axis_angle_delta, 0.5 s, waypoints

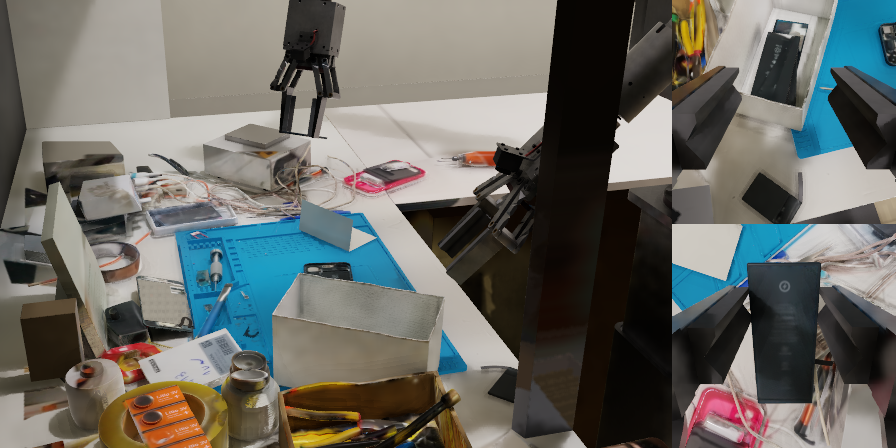R 457 -359 132, 22 26 -94, 78 -62 1, 38. L 398 164 149, 65 -13 -75, -23 -97 -3, 50. Camera 717 917 561, -22 -88 -42, -97 24 0

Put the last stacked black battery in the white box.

right position: 0.0 0.0 0.0; gripper: 3.2
left position: -2.4 -0.1 -7.0; rotation: -0.16 0.48 0.86 23.7; gripper: 5.0
